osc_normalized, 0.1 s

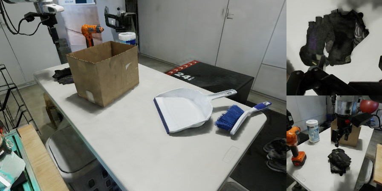R 416 427 191, 0 0 -100, 19 98 0, 89. Camera 144 -595 438, 56 63 -54, 73 -68 -3

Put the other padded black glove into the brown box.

[0.009, 0.000, -0.085, 0.000, 0.000, -0.004, -1.00]
